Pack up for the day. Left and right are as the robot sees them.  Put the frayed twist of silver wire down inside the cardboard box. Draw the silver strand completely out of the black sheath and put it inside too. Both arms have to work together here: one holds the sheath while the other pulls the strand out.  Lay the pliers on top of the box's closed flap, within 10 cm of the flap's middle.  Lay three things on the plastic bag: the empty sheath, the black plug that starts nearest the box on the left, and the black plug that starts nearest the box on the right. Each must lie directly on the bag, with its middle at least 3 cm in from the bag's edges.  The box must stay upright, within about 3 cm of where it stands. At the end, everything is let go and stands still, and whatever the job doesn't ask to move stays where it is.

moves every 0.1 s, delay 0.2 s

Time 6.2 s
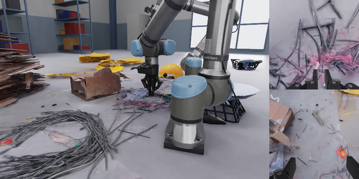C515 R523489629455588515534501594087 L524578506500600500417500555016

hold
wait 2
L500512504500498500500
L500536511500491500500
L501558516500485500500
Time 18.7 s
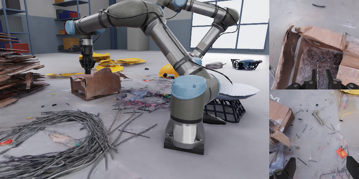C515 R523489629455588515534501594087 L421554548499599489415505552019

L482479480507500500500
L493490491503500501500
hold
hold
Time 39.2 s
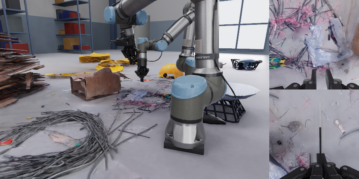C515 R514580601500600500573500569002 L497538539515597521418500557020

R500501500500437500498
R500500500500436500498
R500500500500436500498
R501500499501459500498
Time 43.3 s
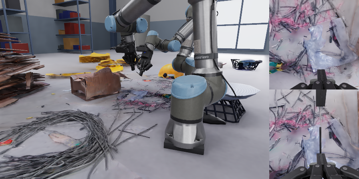C515 R510559558470585456418500557002 L497547539514597521418500557002

L483480474
L482478473
L478476485499501499498
L475474498498503497498
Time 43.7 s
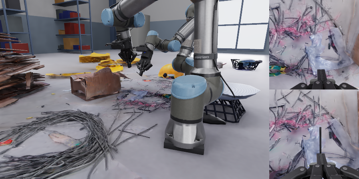C515 R510559558470585456418500557002 L492541531515597521418500557002

L467468509497504496498
L460463511498505496498
L456458512498505497498
L456459512498505497498
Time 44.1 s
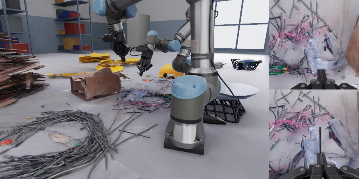C515 R510559558470585456418500557002 L482530530519597518420504560002

L456458512497504497498
L455460512497504497498
L456459512497504497498
L456459512498505496498
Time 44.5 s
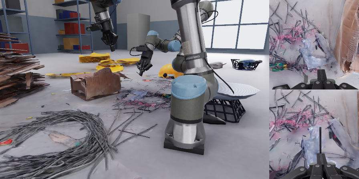C515 R510559558470585456418500557002 L465515535523596514424509564002

L472475507498503497498
L487490503
hold
hold
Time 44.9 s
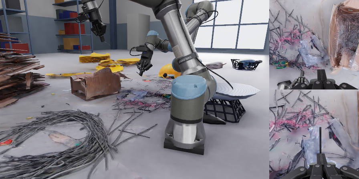C515 R510559558470585456418500557002 L452503538527596510428514568002

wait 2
L493513505
L475547517
L455592531
L445629537
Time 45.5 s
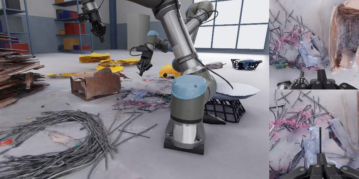C515 R510559558470585456418500557002 L450506539528596510427514567002

L464591523
L470593518
L475589514
L476592514
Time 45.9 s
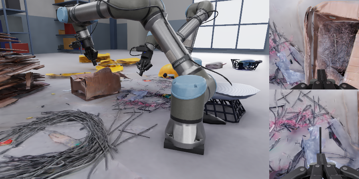C515 R510559558470585456418500557002 L435542550528596510427514567002

L490543505
L498512500
hold
hold
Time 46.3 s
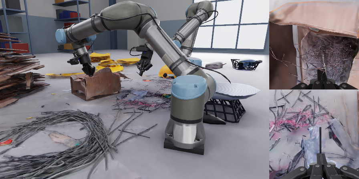C515 R510559558470585456418500557002 L429566554528596510427514567002

hold
hold
L499499500501500501514
L500499500501500501511
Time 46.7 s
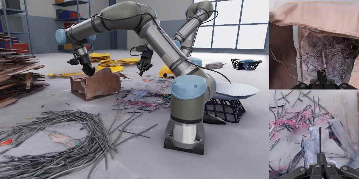C515 R510559558470585456418500557002 L429567554528596510427514567002

L500499500500500500511
hold
L496486499
L493475497
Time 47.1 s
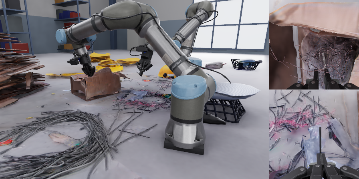C515 R510559558470585456418500557002 L429566554527596510427513567013

L487459487
L485453479
L484452465499500504500
L485456458498501507500
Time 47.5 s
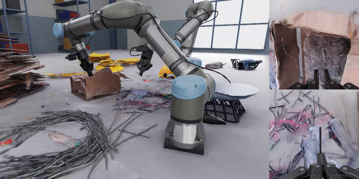C515 R510559558470585456418500557002 L426557551528596510427514567012

L487459451497501509540
L486459452497501509540
L486459452497500509540
L486460453497500509540
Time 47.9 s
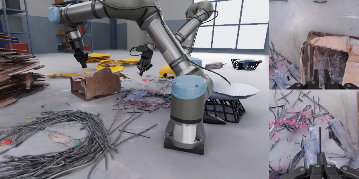C515 R510559558470585456418500557002 L420541536520598507427510568019

L486460452497500509540
L486460452497501509537
L486460452497501509524
L486460453497501509512
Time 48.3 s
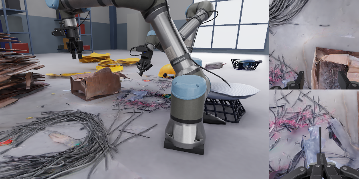C515 R510559558470585456418500557002 L415526518509600503426504568069

L491474470498500505500
L496489487
hold
hold
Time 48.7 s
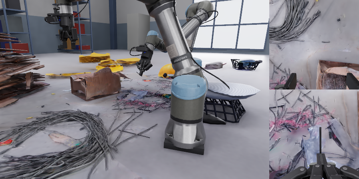C515 R510559558470585456418500557002 L411514504500600500427500568087

hold
R497507499503499498498
R490524497511497493498
R483547494520494486498
R480563493528491482498
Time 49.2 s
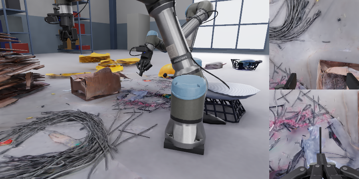C515 R509561557471586458417500556002 L411514504500600500427500568087

R483567494531489482498
R488558496528488485498
R494539498520491490498
R498518499509496495498
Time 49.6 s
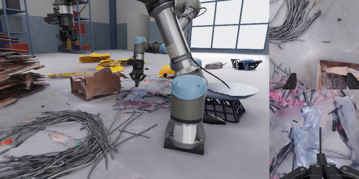C515 R503582555494599488412500547002 L411514504500600500427500568087

R500505500
hold
hold
hold
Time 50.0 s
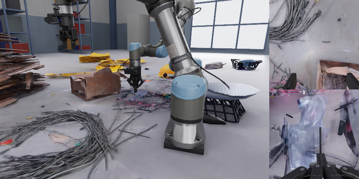C515 R501588555500600500409500542002 L411514504500600500427500568087

hold
R500500500500500500517
R500500500500500500517
R500500500500500500517
R500500500500500500505
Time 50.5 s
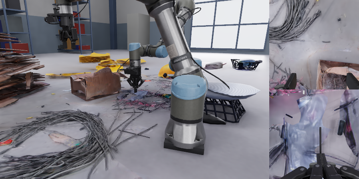C515 R501589555500600500409500542007 L411515504500600500427500568087

R500486500
R500472500
R499451499498501502500
R499441499495502503500
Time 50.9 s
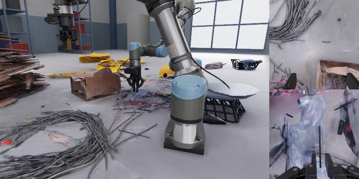C515 R502586555501600500409500542018 L411515504500600500427500568087

R490443515493503504500
R482453531493503504500
R475462544494504504500
R474463544493504504500
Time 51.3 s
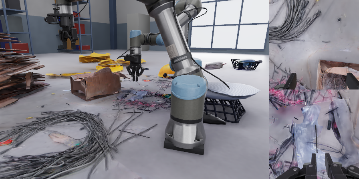C515 R500567558497600494410500544018 L411515504500600500427500568087

R473464546493503504500
R473464546493503504500
R473463546494503504500
R473464546494503504500
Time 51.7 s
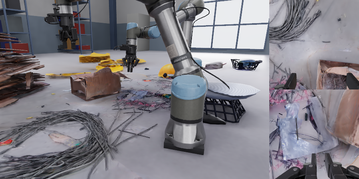C515 R490554574492599486412499548018 L411515504500600500427500568087

R473464546494503504500
R473464546493503503500
R473464546493503503500
R473465547493503504500
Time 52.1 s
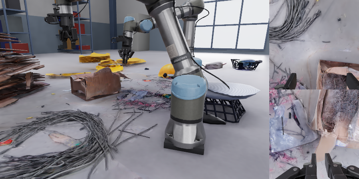C515 R480541591486597479414499552018 L411515504500600500427500568087

R473465546494503504500
R473464546494504504500
R483477529496502502500
R494491513
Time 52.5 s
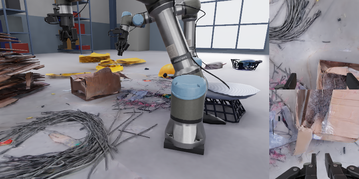C515 R470527608480594471417500555018 L411515504500600500427500568087

hold
hold
R492511503
R473541511
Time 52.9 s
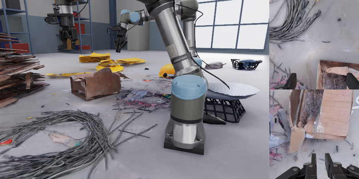C515 R467524613479593469417500556018 L411515504500600500427500568087

R452581521
R443614529
R450628531
R464619528
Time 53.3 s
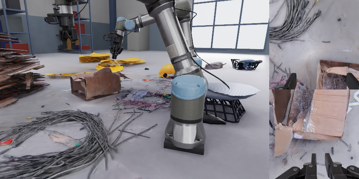C515 R456542618479593469417500556018 L411515504500600500427500568087

R480584519
R492540509
R498509502
hold
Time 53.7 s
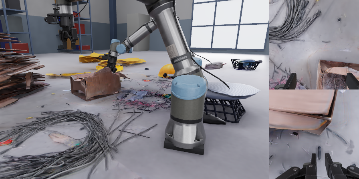C515 R444580627479593469417500556018 L411515504500600500427500568087

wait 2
R498511496
R494532489500498500500
R493542485
R496528490
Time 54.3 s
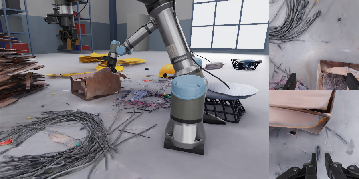C515 R443583626479593469417500556018 L411515504500600500427500568087

R500509496
hold
hold
hold
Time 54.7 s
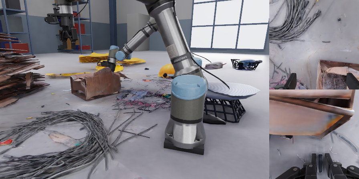C515 R441592623480593469416500555018 L411515504500600500427500568087

hold
R500500500
hold
R500501500
hold
hold
hold
hold
R500501500
R500502500
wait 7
R500500500500499500481
R500500500500499500481
R500500500500499500482
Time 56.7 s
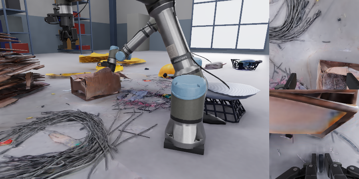C515 R442592623480593469416500555018 L411515504500600500427500568087

R499500500500500500492
R499500500500500500492
R500500500500500500492
R503487505
R505475509
R506457519
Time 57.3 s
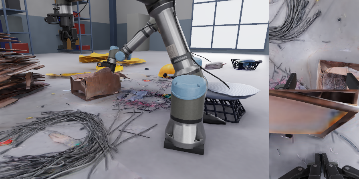C515 R442592623480593469416500554007 L411515504500600500427500568087

R505449526
R508446525
R511448518
R520455493500502501492
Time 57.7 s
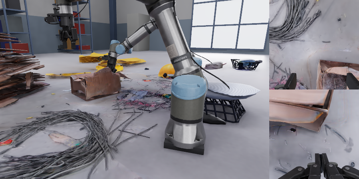C515 R444578630480593468416501554007 L411515504500600500427500568087

R527460475500504501492
R533465461500506500492
R533465462500506500492
R533465461500506500492
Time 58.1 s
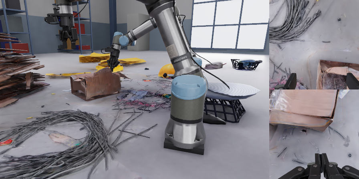C515 R452563627479593469418500557007 L411515504500600500427500568087

R533465461500506500492
R532465461500506500492
R533465461500506500492
R534465461500506501492
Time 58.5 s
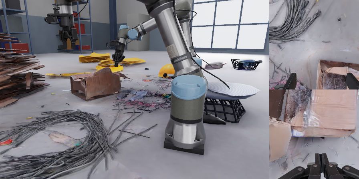C515 R464550613477593471422501563007 L411515504500600500427500568087

R534465461501506500492
R534466462501506500492
R533466461500506500492
R534466462500506501492
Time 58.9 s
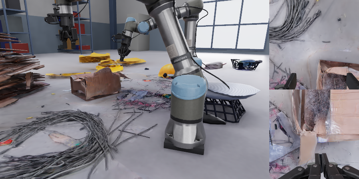C515 R476537598475593473427500569007 L411515504500600500427500568087

R533466461500505500492
R522479476500503500492
R509491490
hold
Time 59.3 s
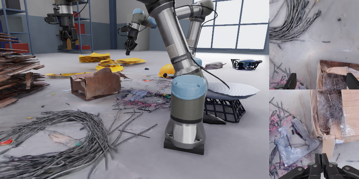C515 R487525585472593475432500574007 L411515504500600500427500568087

hold
hold
R498504498
R493517493
R488537486
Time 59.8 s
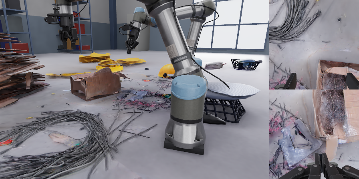C515 R489524583472593475433500574007 L411515504500600500427500568087

R485556479
R486570473
R490578470
R497582469
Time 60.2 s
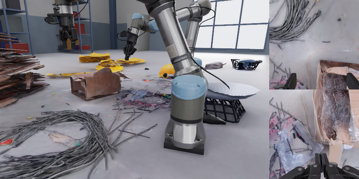C515 R484538578472593475433500574007 L411515504500600500427500568087

R506580471
R513575474
R518565479
R519554484
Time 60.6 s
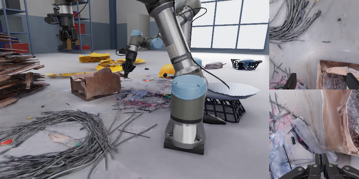C515 R484567567472593475433500574007 L411515504500600500427500568087

R517539489
R511524494
R505510498
R502503500
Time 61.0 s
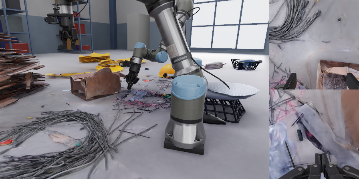C515 R490585561472593475433500574007 L411515504500600500427500568087

hold
hold
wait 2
R500500500500500500514
R500500500500500500511
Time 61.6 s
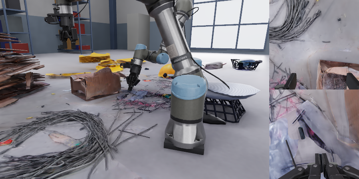C515 R491587561472593475433500574007 L411515504500600500427500568087

R500500500500500500511
hold
R503490503
R506479505
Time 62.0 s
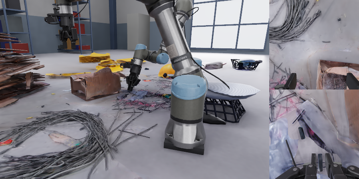C515 R491587561472593475433500574018 L411515504500600500427500568087

R507463506502492500540
R505455504504484500540
R501467502504486500540
R500486501502494500530
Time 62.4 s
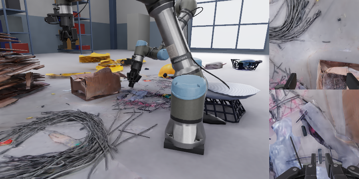C515 R493579563474593475429499570025 L411515504500600500427500568087

R500500500500500500518
R500500499500500500506
hold
hold
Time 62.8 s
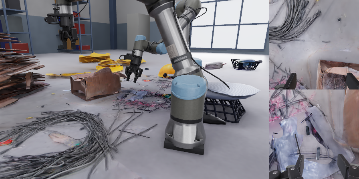C515 R493573563476594475423497564062 L411515504500600500427500568087

hold
R504500496500497500500
R515501485503489500500
R533502470506476500500
R551503459510464500500
R565505456512455500500
R574507458514449500500
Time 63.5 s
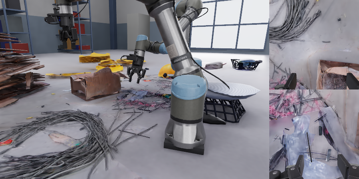C515 R500573556481595475413495548062 L411515504500600500427500568087

R579508466514444501500
R578509476514442501500
R573510487513444501500
R563511495512449500500
